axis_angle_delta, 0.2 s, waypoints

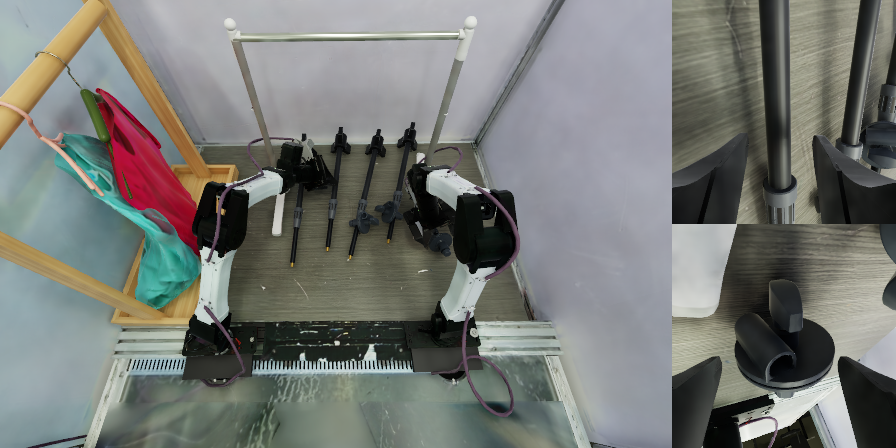R 278 -340 56, -8 -36 -93, 25 -91 32, 86. L 500 -5 59, 48 -66 -58, -19 -72 67, 47. Camera -111 -19 849, 49 0 -87, -3 -100 -1

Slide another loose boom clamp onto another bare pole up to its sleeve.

right position: -0.2 -0.8 -1.1; rotation: -0.68 0.18 0.72 1.4; gripper: 8.6
left position: -0.2 -1.1 -1.8; rotation: 0.46 0.86 0.21 2.4; gripper: 4.8
